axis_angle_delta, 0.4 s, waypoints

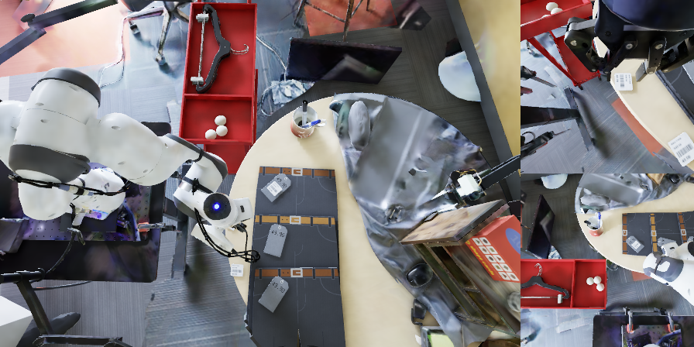R 449 -94 35, 0 -1 -100, 86 -51 0, 55. Camera 559 -212 1197, 0 24 -97, 100 0 0

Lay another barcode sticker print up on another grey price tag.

position: 0.6 -0.3 -2.8; rotation: 0.34 -0.10 0.93 0.9; gripper: 5.4
